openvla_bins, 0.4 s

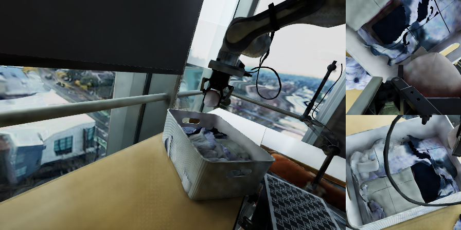R 175 -59 768, -27 89 36, -92 -35 18, 65. Camera 408, 25 -90 -35

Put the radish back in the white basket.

94 195 135 124 130 128 73
